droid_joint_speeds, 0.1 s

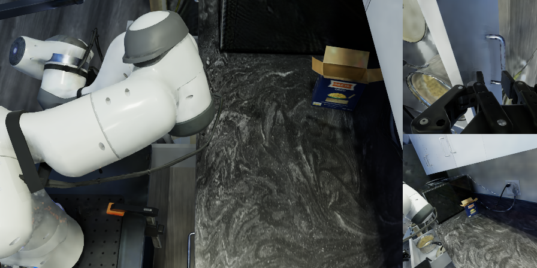R joints 21 79 59 -133 -133 100 80, 61 508 -67, 46 31 -83, -89 20 -42, 30. Camera 320 -312 981, 0 54 -84, 100 -1 0

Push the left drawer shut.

[-0.08, -0.05, -0.07, 0.11, -0.01, -0.09, 0.08, 0.66]
